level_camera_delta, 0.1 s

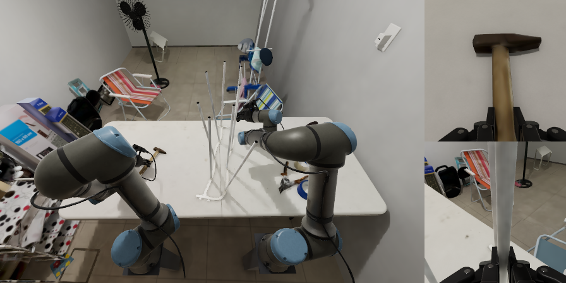R 144 773 850, -62 48 62, 72 3 69, 12. L -425 951 598, 22 84 49, 91 1 -42, 24. Camera 970, -1 78 63, 100 1 0

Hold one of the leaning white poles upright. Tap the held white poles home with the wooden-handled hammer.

R498497497502501499499 L500500500500500500476
